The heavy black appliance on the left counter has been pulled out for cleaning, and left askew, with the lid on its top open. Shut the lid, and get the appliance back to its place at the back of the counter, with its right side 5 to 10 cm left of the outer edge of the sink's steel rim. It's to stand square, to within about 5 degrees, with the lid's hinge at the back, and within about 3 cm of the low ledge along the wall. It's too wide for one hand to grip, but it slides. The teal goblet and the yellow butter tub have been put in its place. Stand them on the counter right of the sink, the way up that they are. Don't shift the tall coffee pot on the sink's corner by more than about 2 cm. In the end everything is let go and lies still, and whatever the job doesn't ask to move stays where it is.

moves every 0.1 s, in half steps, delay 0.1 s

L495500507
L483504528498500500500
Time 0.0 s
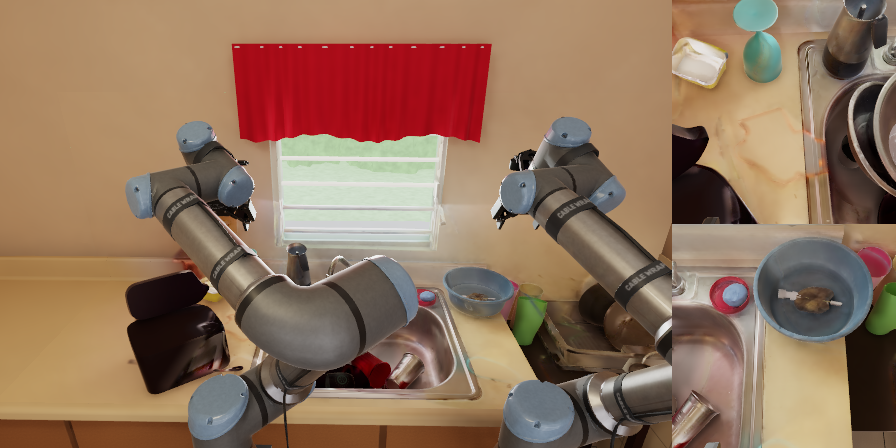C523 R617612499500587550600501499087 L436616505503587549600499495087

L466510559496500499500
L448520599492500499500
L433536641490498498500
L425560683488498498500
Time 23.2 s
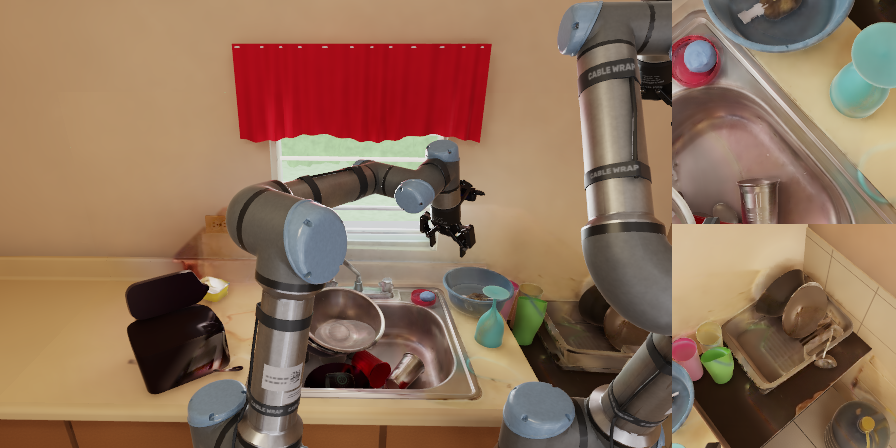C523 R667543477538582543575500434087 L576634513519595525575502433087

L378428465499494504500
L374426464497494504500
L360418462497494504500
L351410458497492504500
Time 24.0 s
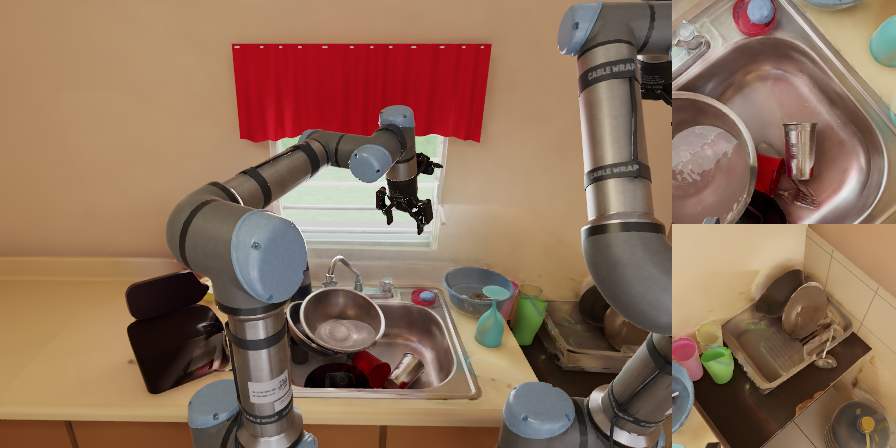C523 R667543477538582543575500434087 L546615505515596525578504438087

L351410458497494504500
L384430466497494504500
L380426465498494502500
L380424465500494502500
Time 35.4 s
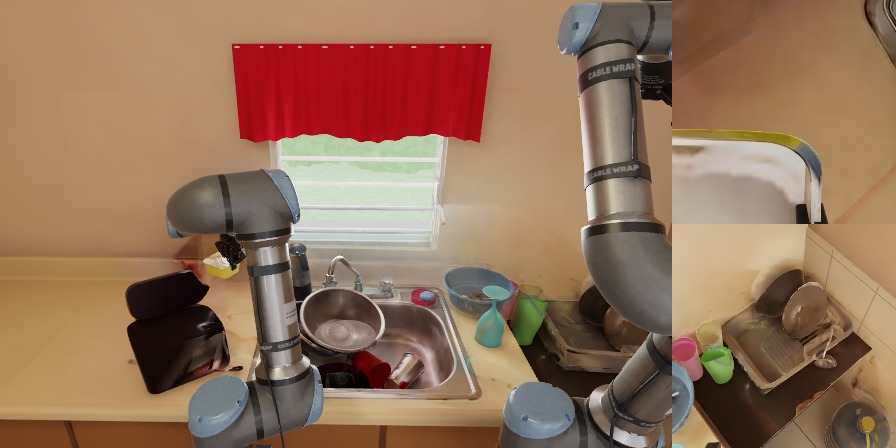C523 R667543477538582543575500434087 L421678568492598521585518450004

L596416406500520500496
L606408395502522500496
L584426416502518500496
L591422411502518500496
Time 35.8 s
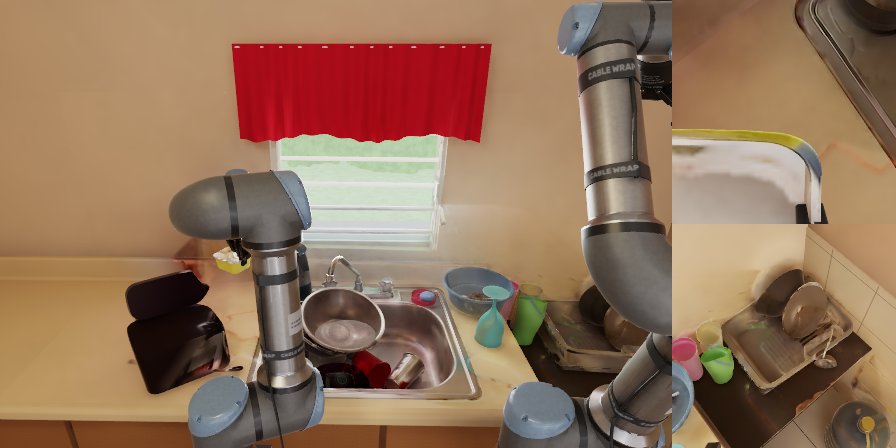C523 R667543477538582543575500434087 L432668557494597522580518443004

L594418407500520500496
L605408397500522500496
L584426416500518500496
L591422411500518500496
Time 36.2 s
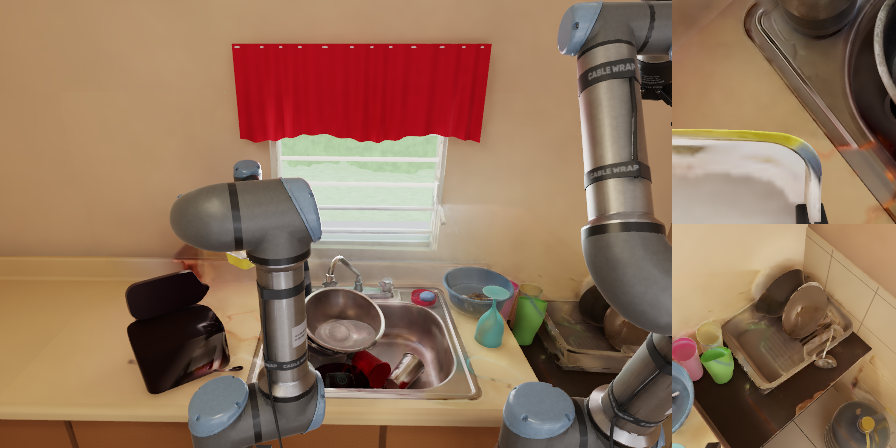C523 R667543477538582543575500434087 L444658547496597522576518437004

L594418405500520500496
L606410395500522500496
L615402387500524500496
L589422409500520500496
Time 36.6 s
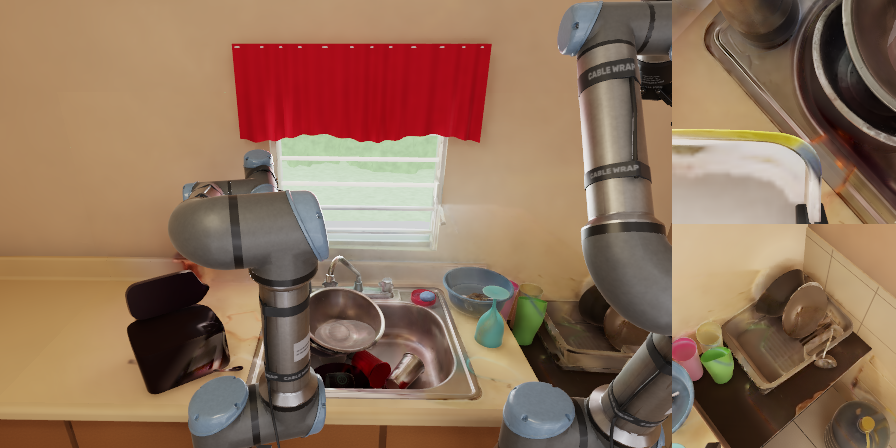C523 R667543477538582543575500434087 L455648536497597522570518431004

L592420407500520500496
L594416405500520500496
L605406397502522500496
L584424416502518500496
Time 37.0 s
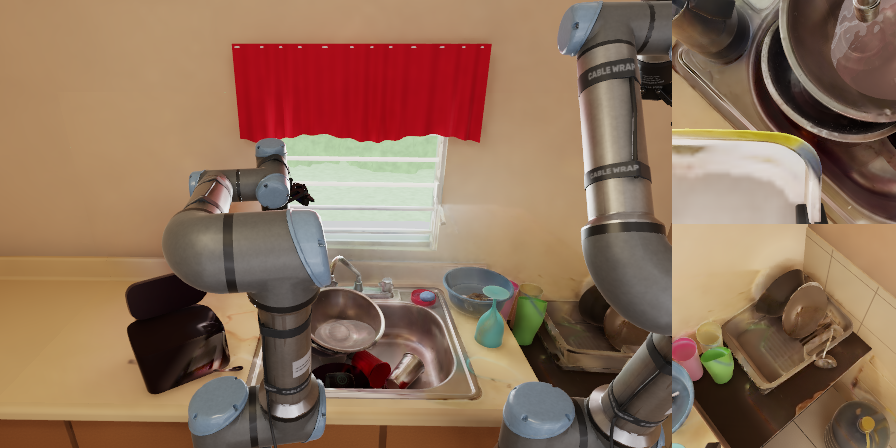C523 R667543477538582543575500434087 L467638524499598522564517425004

L589420411502518500496
L594416405500520500496
L603406397500522500496
L613398388500524500496
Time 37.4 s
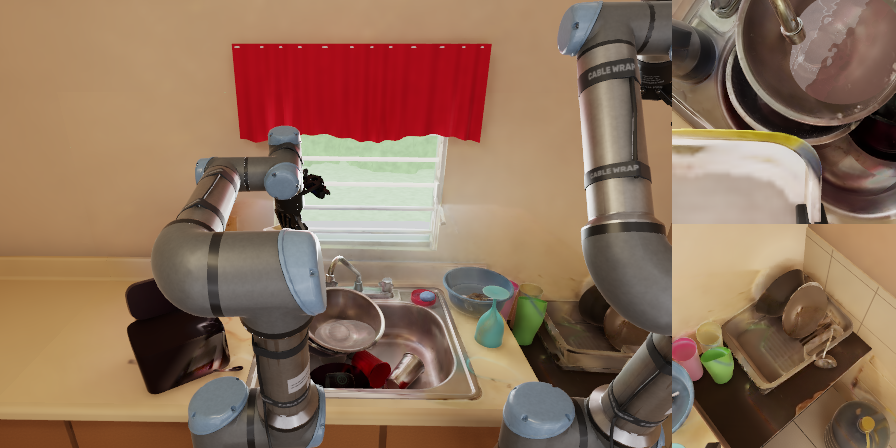C523 R667543477538582543575500434087 L478629513501597522558518420004

L587420410500518500496
L589418409502518500496
L592414405502518500496
L601408396502520500496
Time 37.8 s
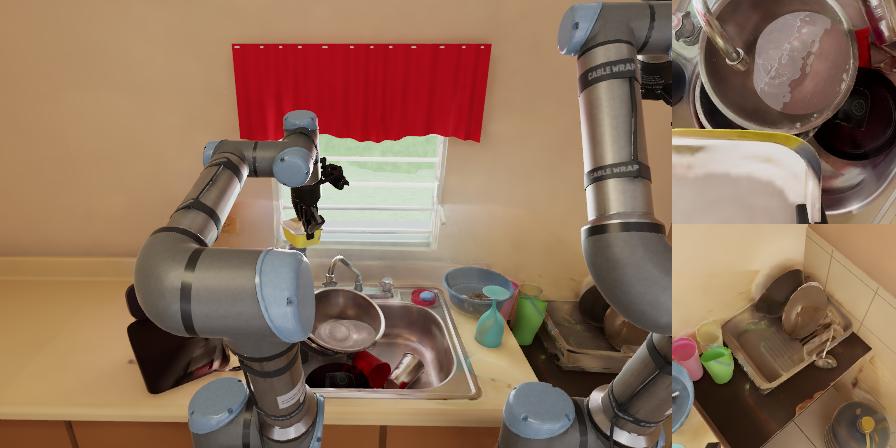C523 R667543477538582543575500434087 L490619502503597522551518416004

L609402390500522500496
L584422414500518500496
L558446440500512500496
L532468465500508500496
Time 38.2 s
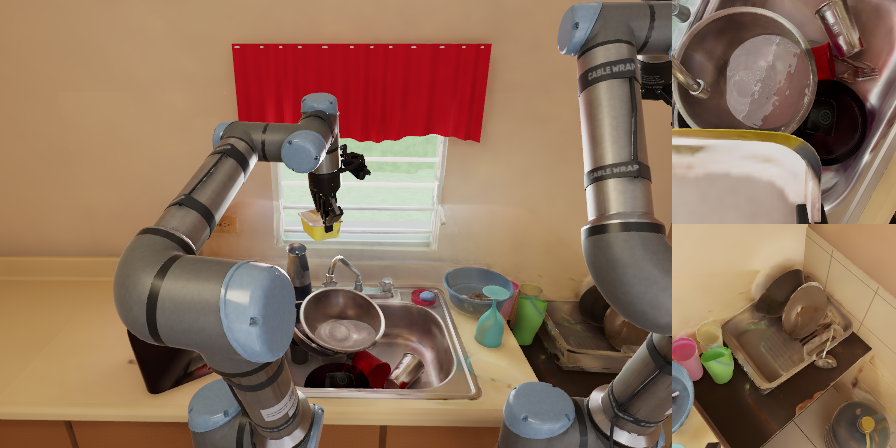C523 R667543477538582543575500434087 L502608490505597522543518412004

L515484482
L506492491
L503494496
hold
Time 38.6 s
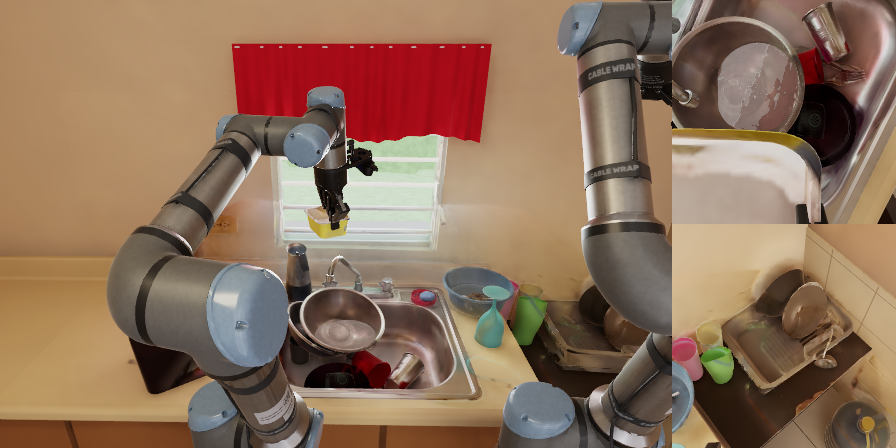C523 R667543477538582543575500434087 L504607488506597522542517411004

hold
hold
hold
hold
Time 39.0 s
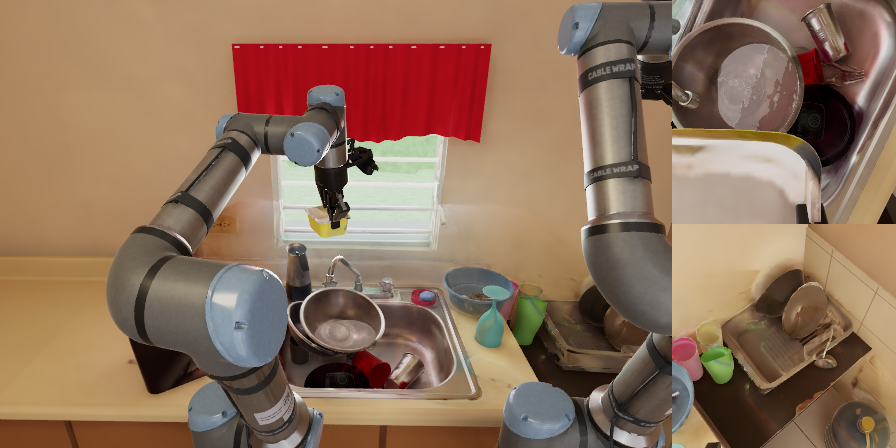C523 R667543477538582543575500434087 L504606488506597522542518411004

hold
L507506509
L532516527
L574534554
L629560581498502500496
L691592601498504500496
L667582583
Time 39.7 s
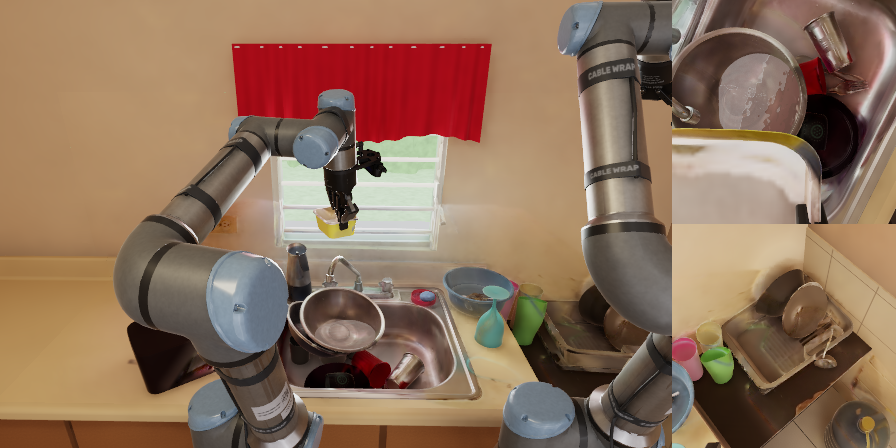C523 R667543477538582543575500434087 L514611495506598521542517411004

L716614579498506500496
L768652562
L724630543
L776674519500506502496
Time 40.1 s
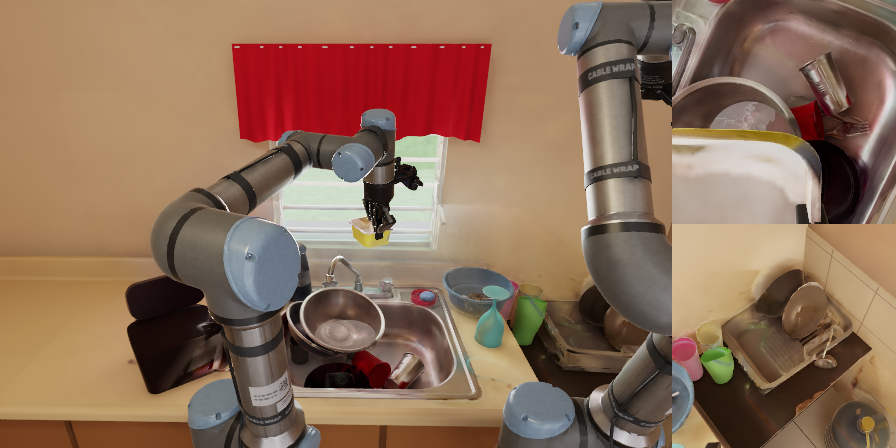C523 R667543477538582543575500434087 L540625505506598520540516410004

L708636504
L759682474
L697642472
L745692435502504500496
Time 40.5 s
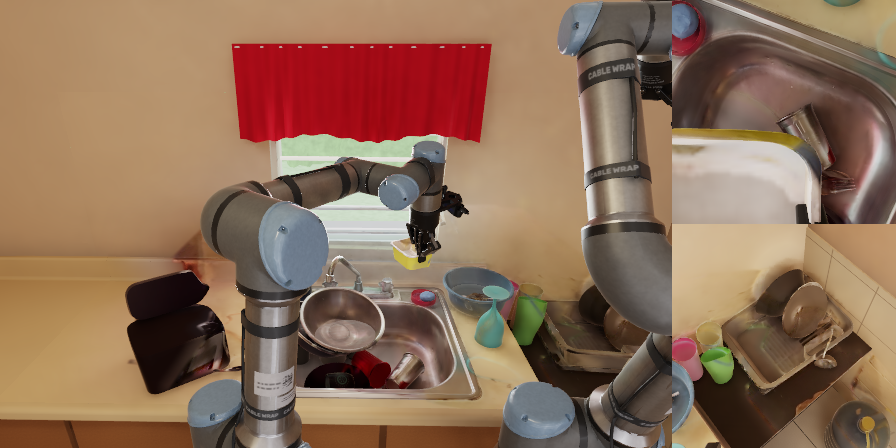C523 R667543477538582543575500434087 L568644506506598520538517409004

L687652442
L726700402502506500496
L671656418
L697696379
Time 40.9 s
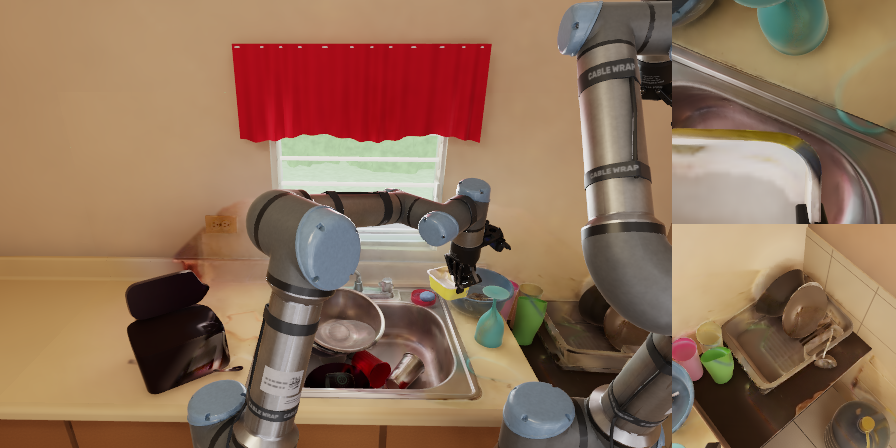C523 R667543477538582543575500434087 L594665498506598521537517409004

L647652402
L660684369502504498496
L617638397
L623658378
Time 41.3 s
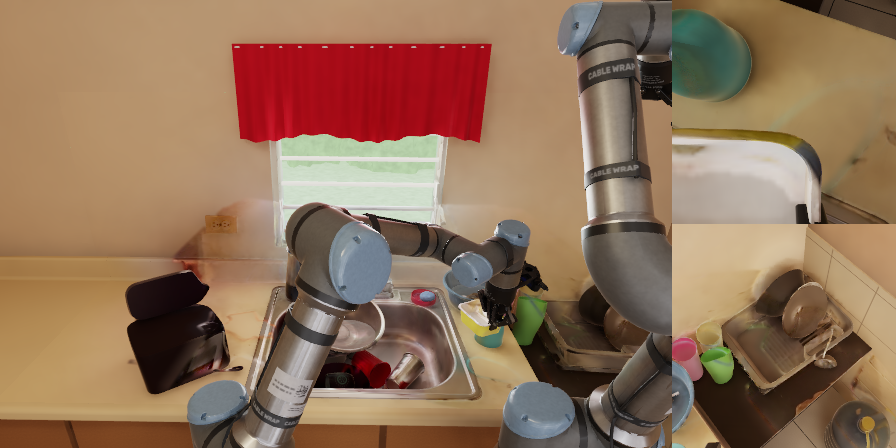C523 R667543477538582543575500434087 L613685484506598521535518408004

L611654376
L592634389
L564598417
L539562447
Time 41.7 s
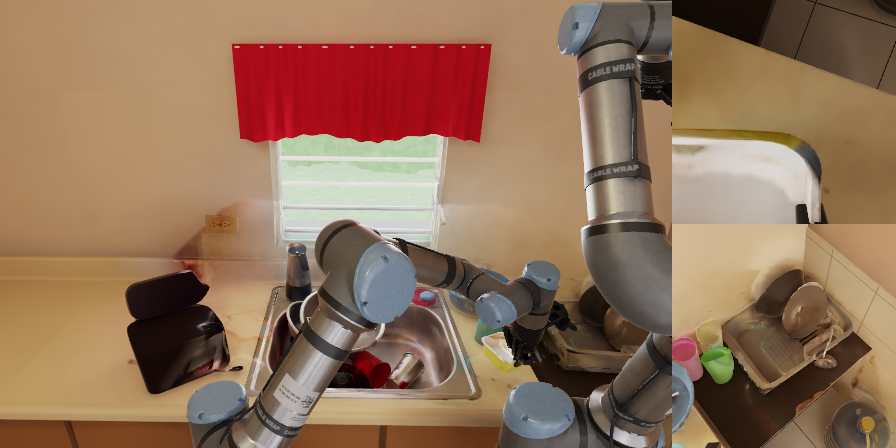C523 R667543477538582543575500434087 L625702471507597522535518408004

L521532471
L510516485
L506508491
L503504494
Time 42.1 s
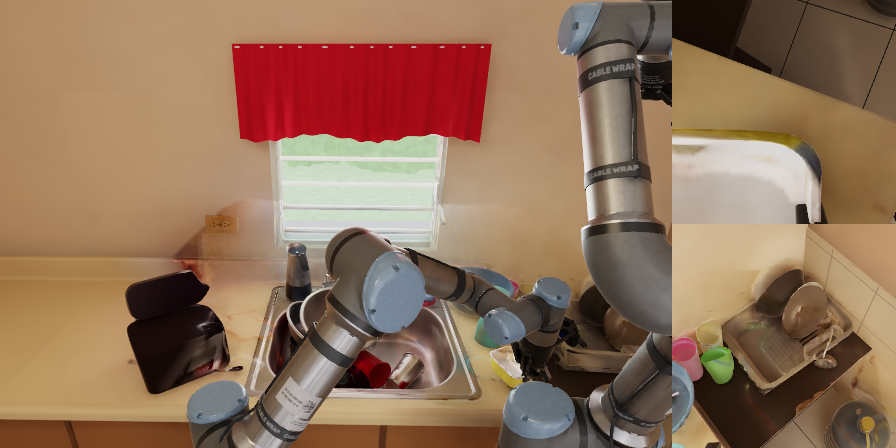C523 R667543477538582543575500434087 L627706468507597522535518408004

L503502496
hold
hold
L500502502
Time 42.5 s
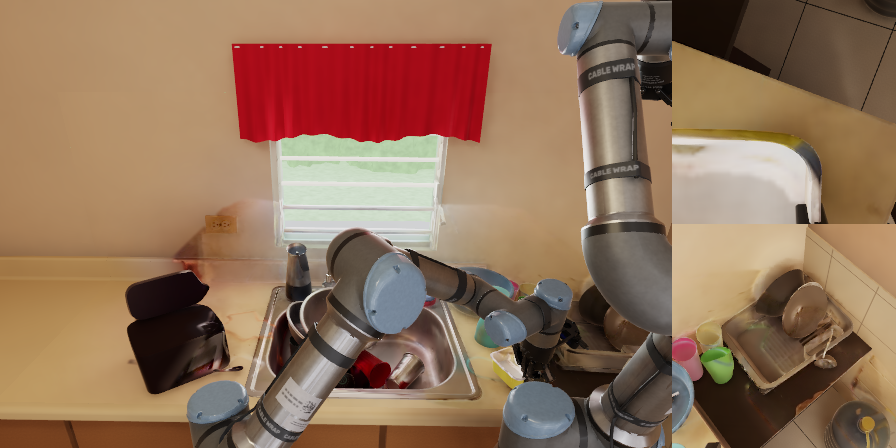C523 R667543477538582543575500434087 L628706467507597522535518408004

L500506502
L498508502
L498510502
L498512502
L496514501
L498514502
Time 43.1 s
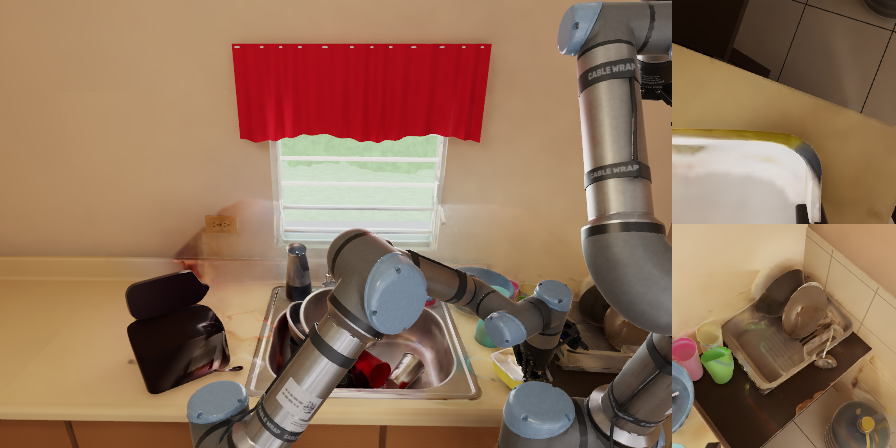C523 R667543477538582543575500434087 L628707467507597522535518408004

L498512502
L498512502
L496510501
L496510501
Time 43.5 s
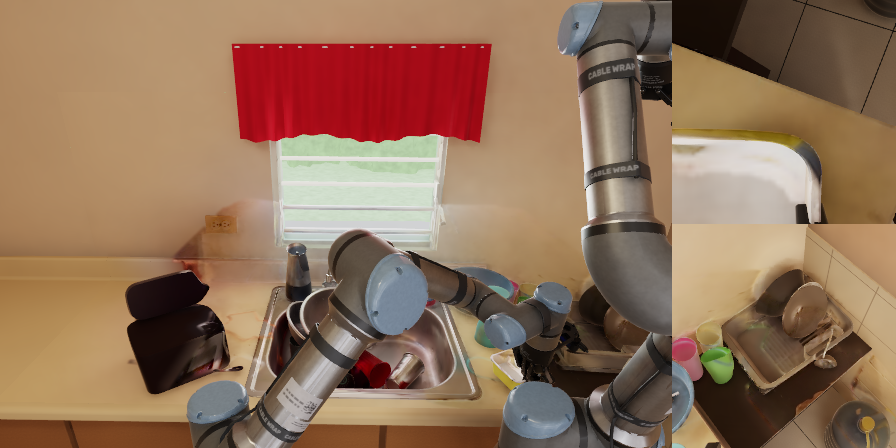C523 R667543477538582543575500434087 L628708467507597522535518408004

L496510501
L496510501
L496510501
L496510501
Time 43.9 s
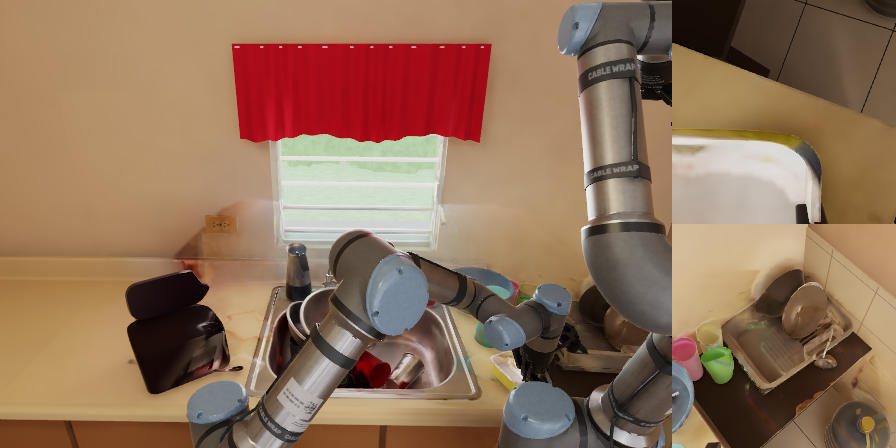C523 R667543477538582543575500434087 L628709467507597522535518408004

L498512502
L498510502
L498508502
L496506501
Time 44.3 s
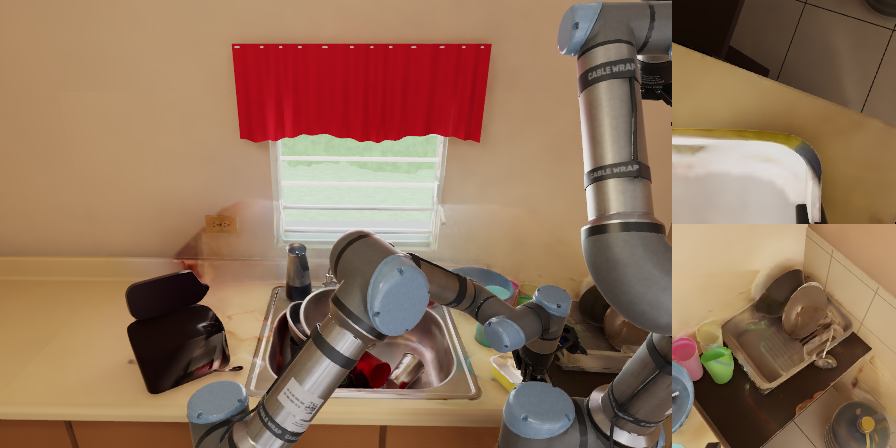C523 R667543477538582543575500434087 L628710467507597522535518408004

L496504501
L496502501
hold
hold
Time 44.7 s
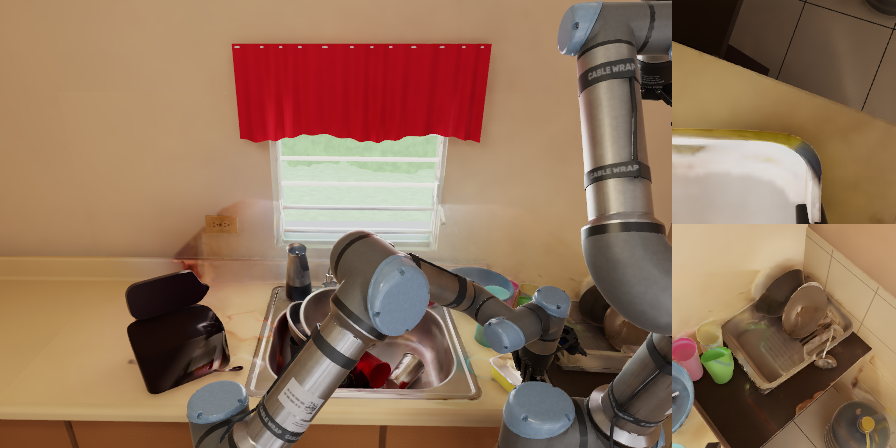C523 R667543477538582543575500434087 L628711467507597522535518408004

hold
L500498500500502500531
L502498500500502500531
L502498498500502500531
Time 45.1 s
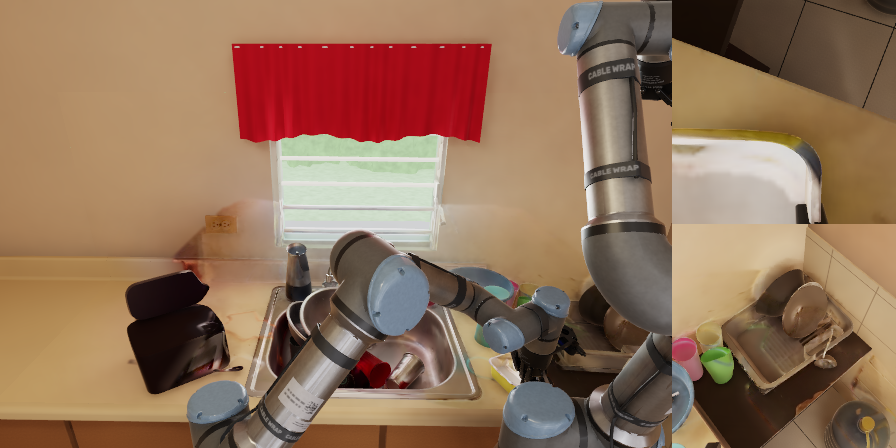C523 R667543477538582543575500434087 L627711468507597522534518408004

L502498498500502500531
L502498498500500498521
L502498500500500498505
hold
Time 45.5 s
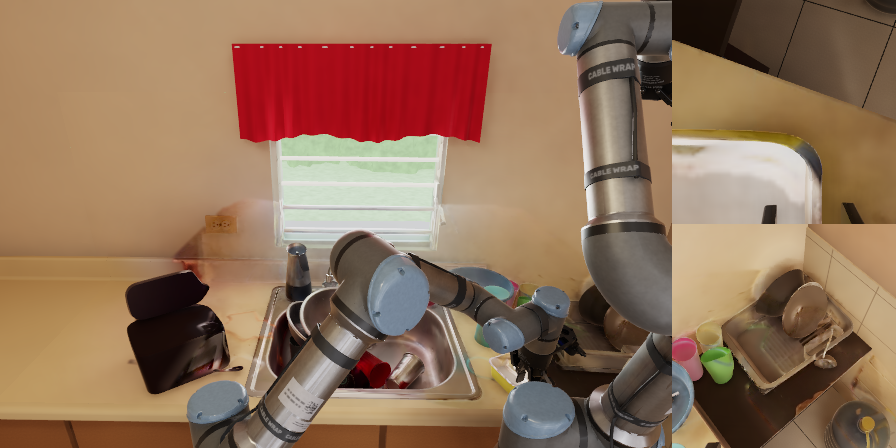C523 R667543477538582543575500434087 L627711468507597522534518408035

hold
hold
hold
hold
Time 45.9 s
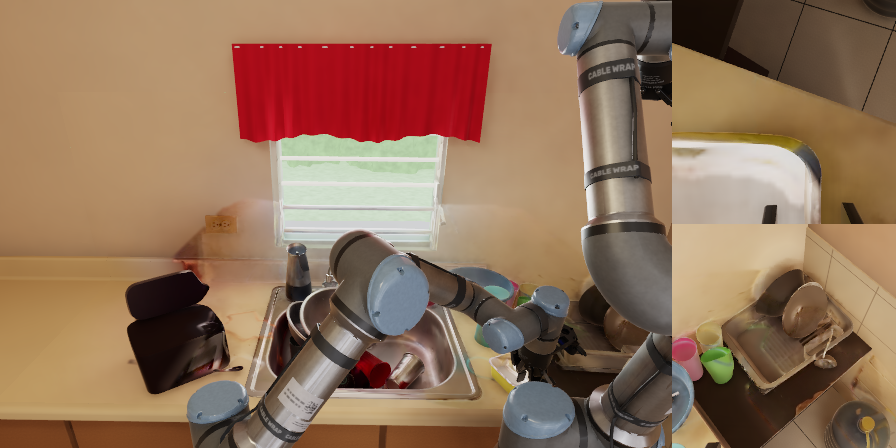C523 R667543477538582543575500434087 L628711468508597522534518408035

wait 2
L498474498
L499446496
L480408497
L464378498498500498500
L428370507497498495511
L397376514497498493511
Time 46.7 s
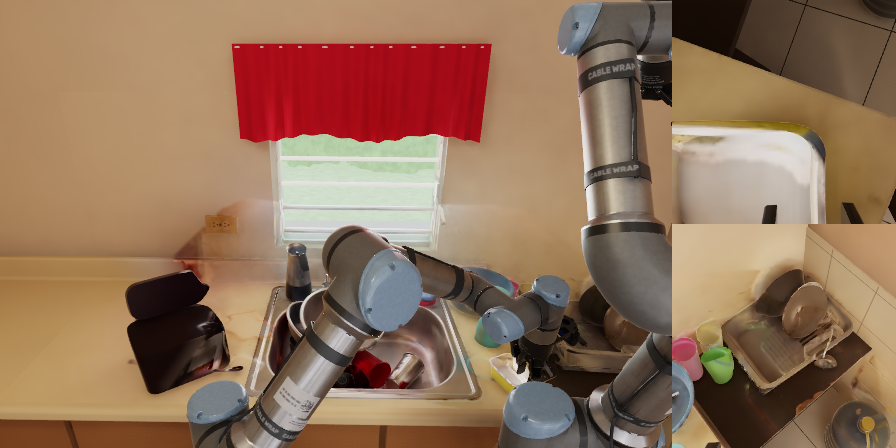C523 R667543477538582543575500434087 L625699467508597521534517408035

L371386520495498491511
L359394524496496489511
L350400525496496489500
L348402527496496489500
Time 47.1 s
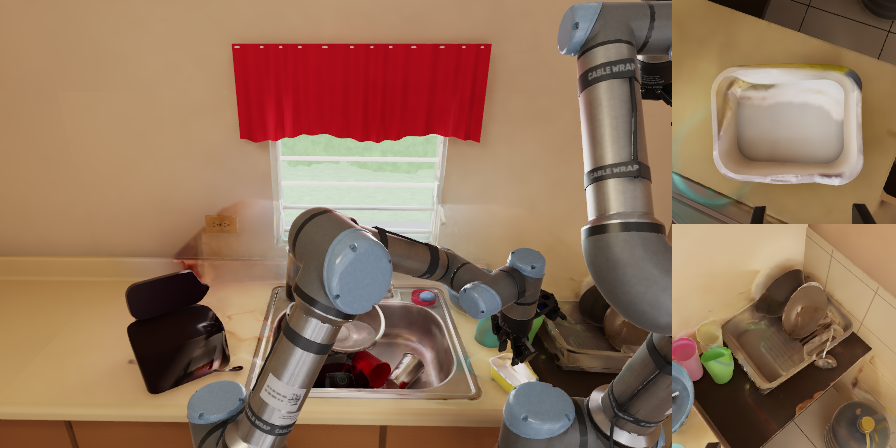C523 R667543477538582543575500434087 L610686470511597520536514408045

L383426520497498491500
L383428520497498491500
L379426521497498491500
L369418524496498489500
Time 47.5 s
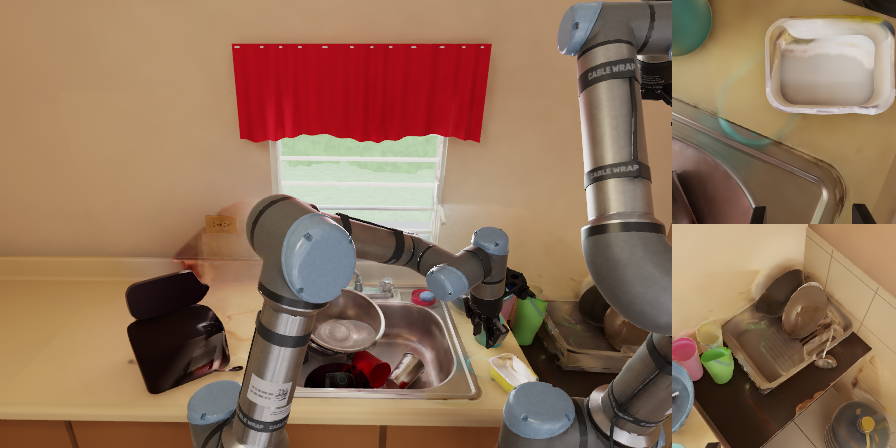C523 R667543477538582543575500434087 L594676473515597519538512408045

L356412526496498489500
L350408527496498489500
L346406526496498489500
L350408525496498489500
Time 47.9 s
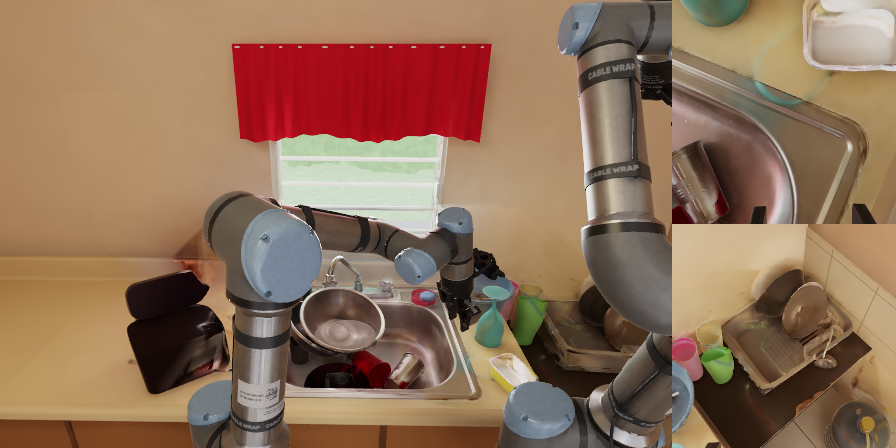C523 R667543477538582543575500434087 L577665476519597517540508409045

L354412526496498489500
L392434517497498491500
L427458511
L459476506
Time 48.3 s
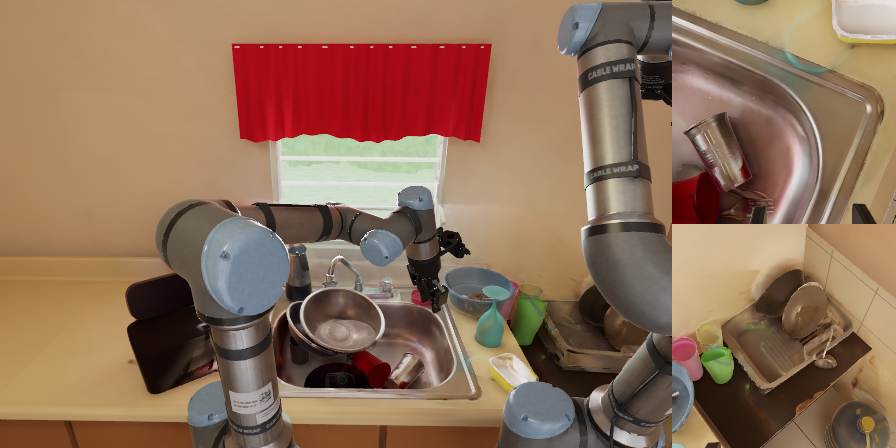C523 R667543477538582543575500434087 L561655479523596516541505409045

L479490503
L490496500
L496500499
hold
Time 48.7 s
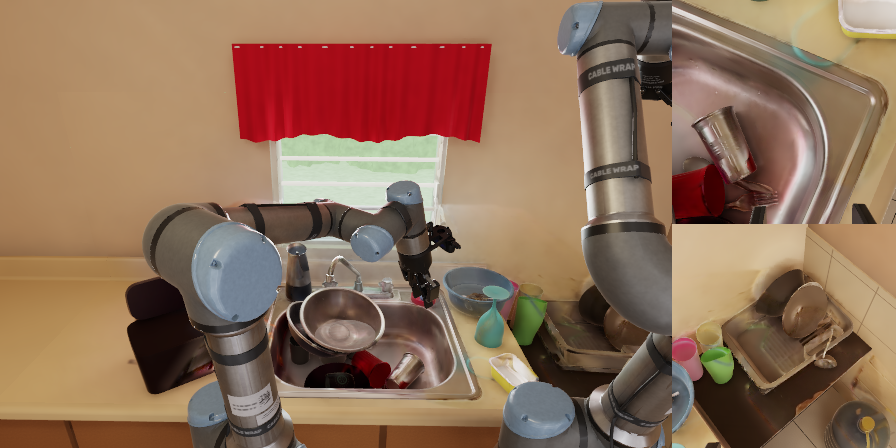C523 R667543477538582543575500434087 L559653480524596516541505409045

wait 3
L496500510
L481500533499500504500
L456500572501498508500
L421500619500496512500
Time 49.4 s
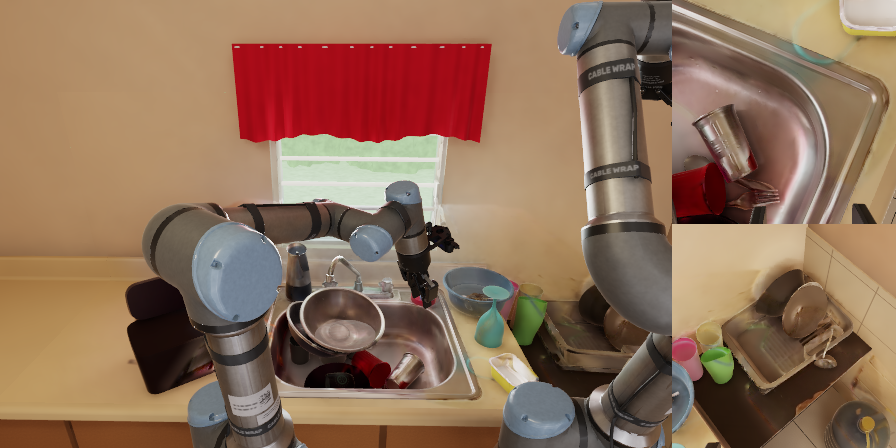C523 R667543477538582543575500434087 L557654481523596516541505409045

L381498664499494518500
L335498701497494522500
L359498664495494517500
L320498680493494519500
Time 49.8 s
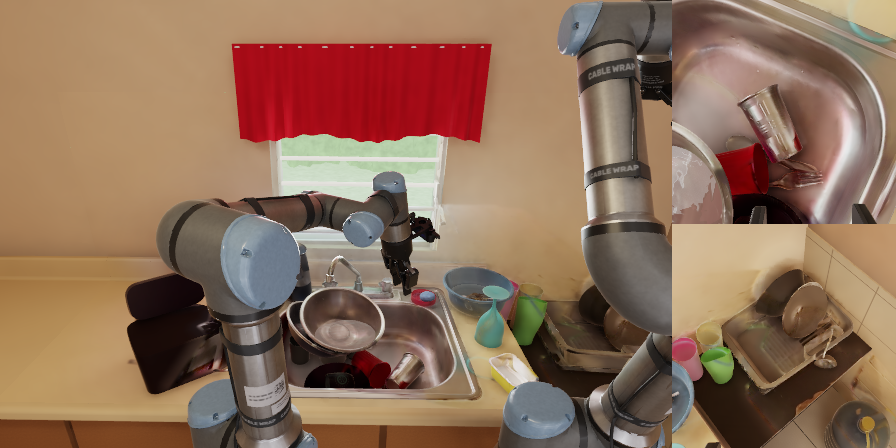C523 R667543477538582543575500434087 L543654501515598515542508410045

L276498689489494519500
L312498653492494515500
L262498663487494516500
L318498617490496513500
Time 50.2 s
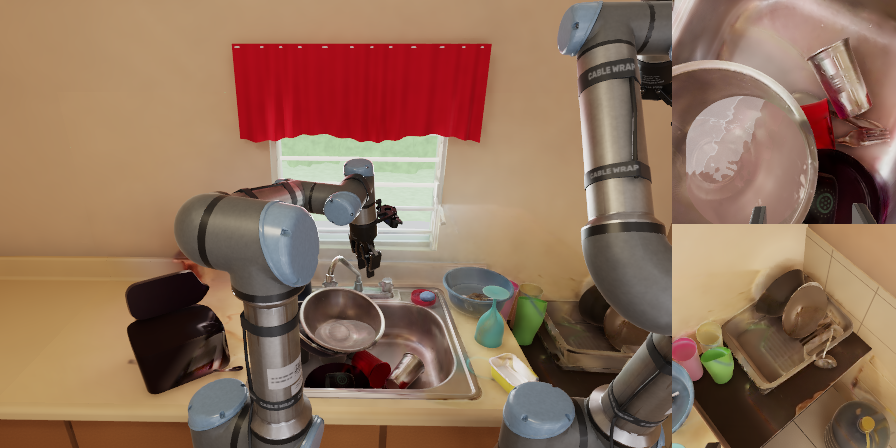C523 R667543477538582543575500434087 L520654521508599512544507410045

L259498626486494512500
L311498592489496508500
L248498598484494510500
L303498570489496506500
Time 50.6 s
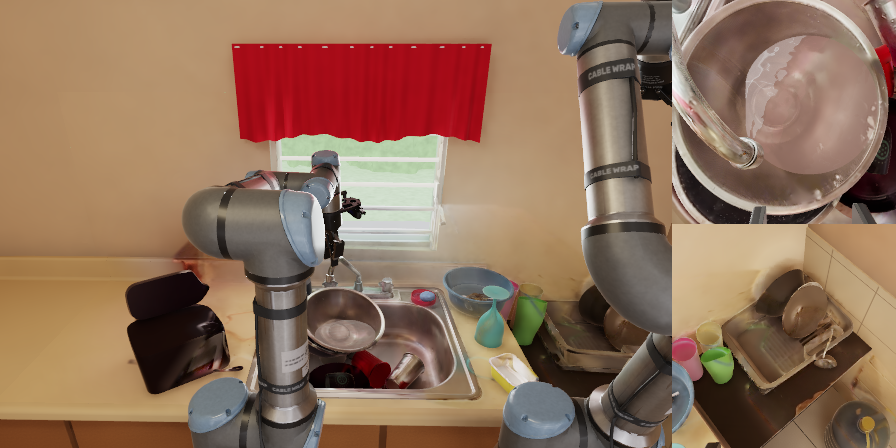C523 R667543477538582543575500434087 L495654535503600507545504411045

L236496570483496507500
L294496549487496504500
L230496541481496503500
L291496526486496502500
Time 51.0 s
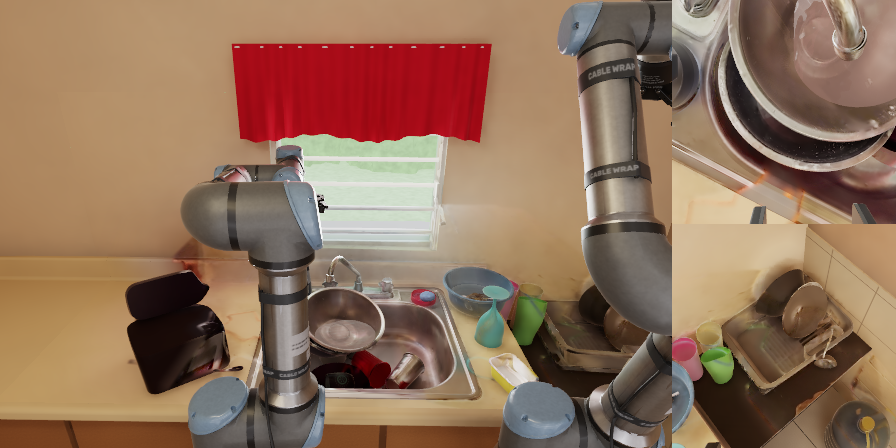C523 R667543477538582543575500434087 L467653543501600500547500412045

L235496513482496499500
L295496504486496500500
L245496486484496498500
L211494461481496493500
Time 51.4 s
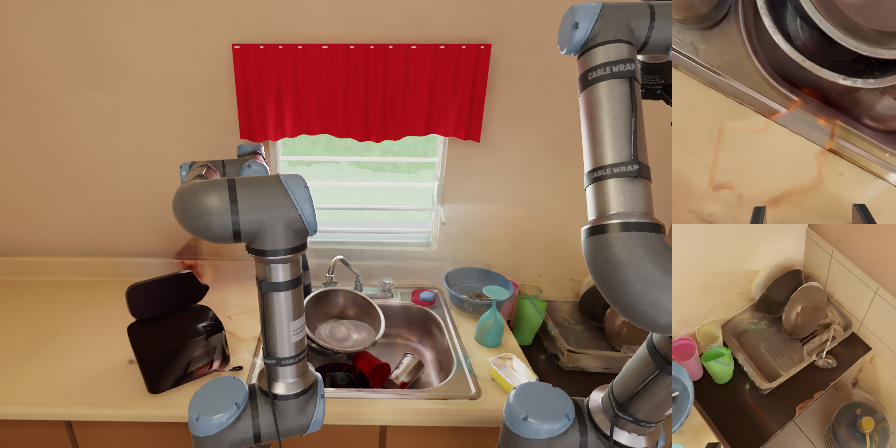C523 R667543477538582543575500434087 L439653544501600494548494413045

L261496462485496494500
L242494439483496491500
L245494421486496488500
L300496432489496490500
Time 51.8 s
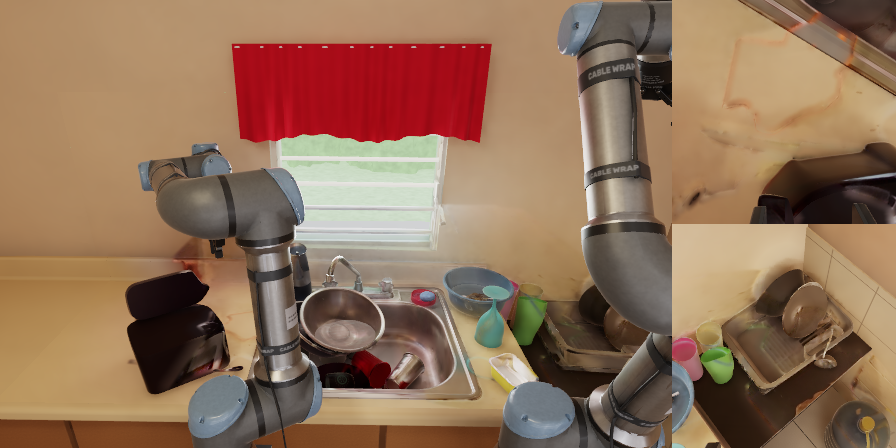C523 R667543477538582543575500434087 L408653539504599487549486414045

L302496420490496488500
L321496417492496489500
L340496420491496491500
L373496433493498491500
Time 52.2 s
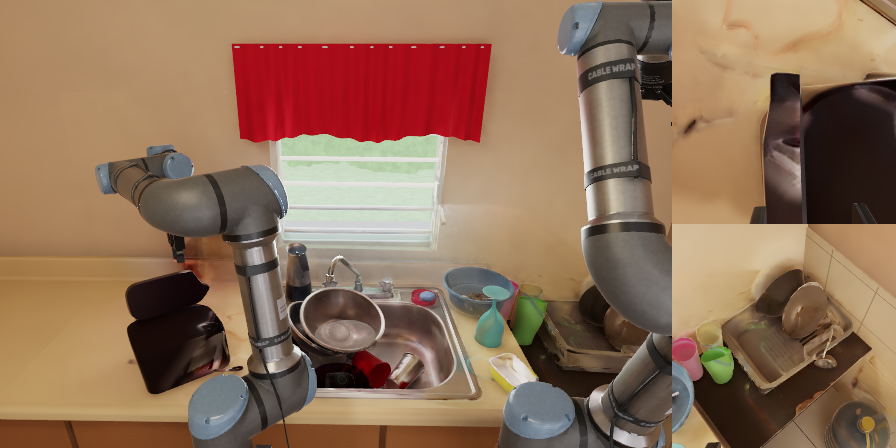C523 R667543477538582543575500434087 L384652529509598483550480416045

L414496454495498495500
L450498472
L474498486
L487498494
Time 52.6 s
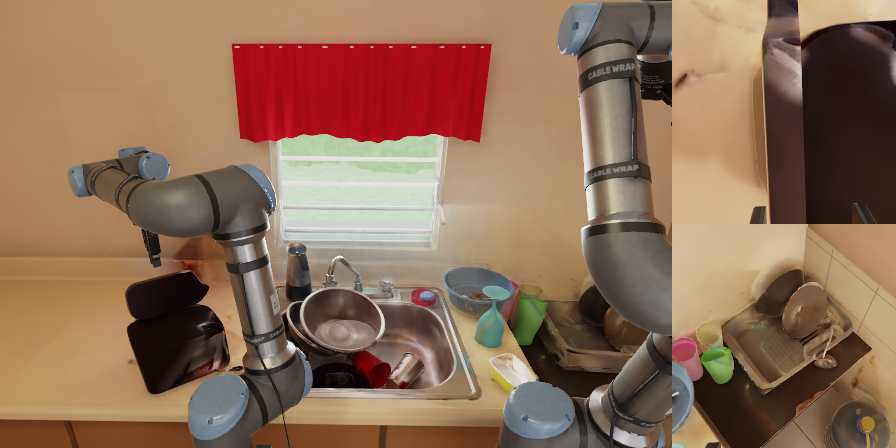C523 R667543477538582543575500434087 L375652524512597481550477416045

L492500497
L494500499
hold
hold
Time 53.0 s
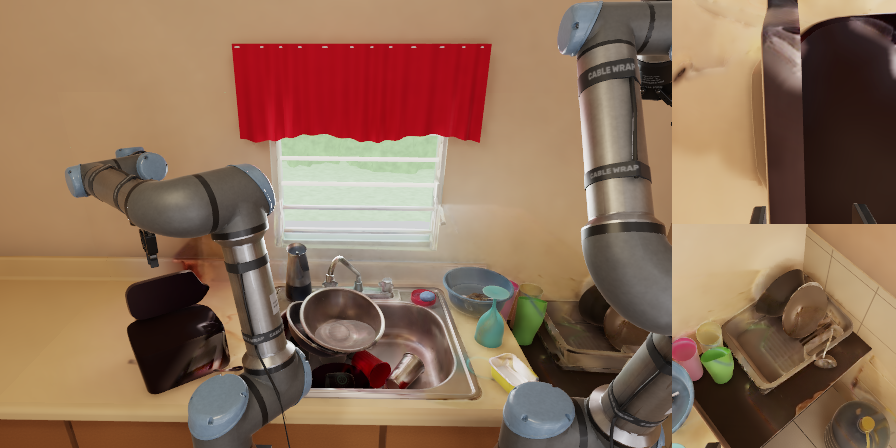C523 R667543477538582543575500434087 L374652523512597480550477417045

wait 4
L500510500
L496522499502498500500
L494534497504496501500
L495542495504494501500
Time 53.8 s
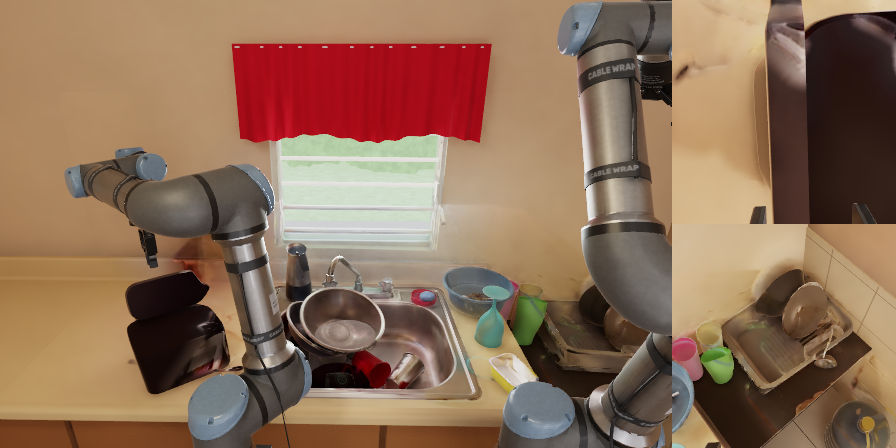C523 R667543477538582543575500434087 L373653524511597481550478417045

L497546493504494501500
L499546492
L501546492
L504548490
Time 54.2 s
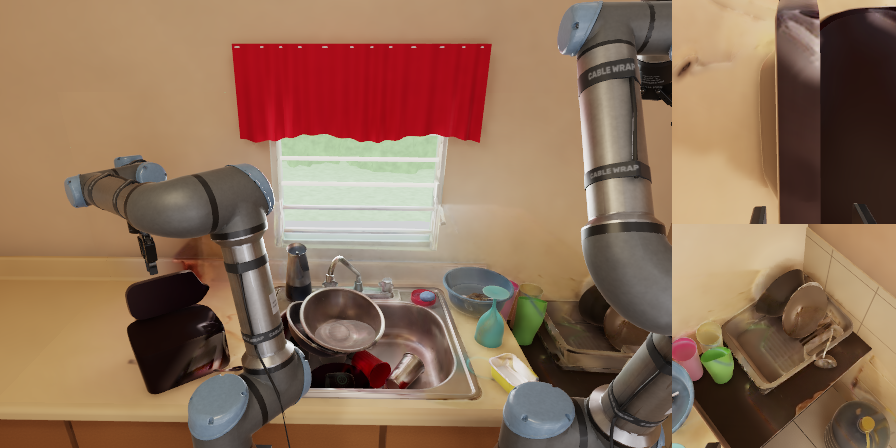C523 R667543477538582543575500434087 L372659523511598482552479417045

L506548491502498500500
L506548489
L506542491
L511532483509498506500
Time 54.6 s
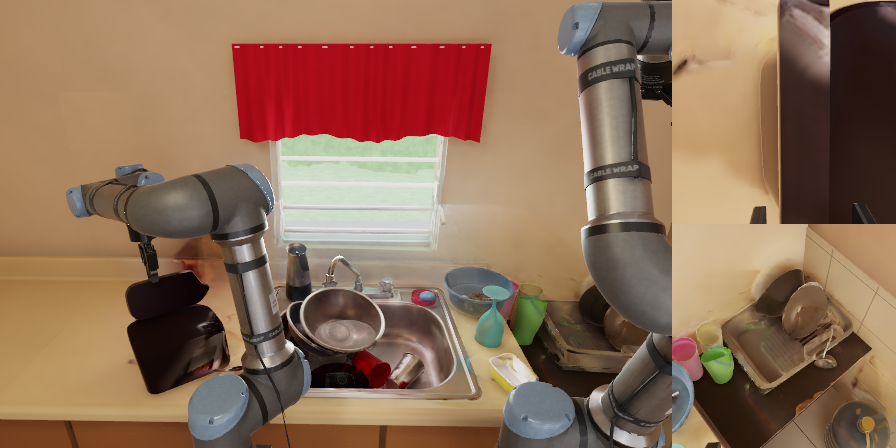C523 R667543477538582543575500434087 L373665522511598483553480418045

L516520476517498511500
L521512469524498514500
L519506471522500514500
L521502469524500516500
